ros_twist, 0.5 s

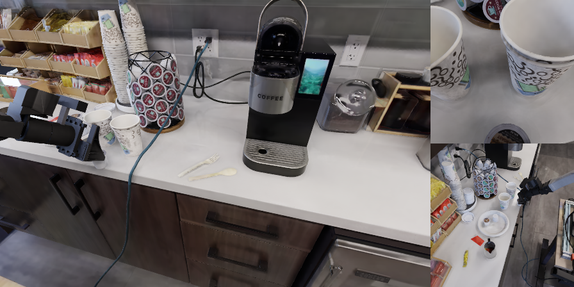R 429 -76 52, 75 -13 -65, -17 -99 0, 74. Camera 70 -580 453, 77 24 -59, 30 -95 0

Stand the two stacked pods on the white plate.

twist: {linear: {x: -0.004, y: 0.000, z: -0.016}, angular: {x: 0.01, y: 0.04, z: 0.00}}
gripper: {position: 0.074}
